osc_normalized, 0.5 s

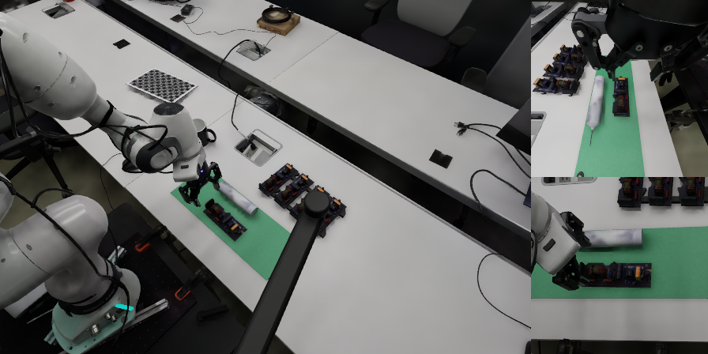R 373 35 158, 0 -19 -98, -100 -3 1, 76. Camera 145 -435 977, 41 39 -82, 69 -73 0

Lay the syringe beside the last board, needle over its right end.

[0.003, 0.002, 0.003, 0.000, 0.000, 0.000, -0.73]
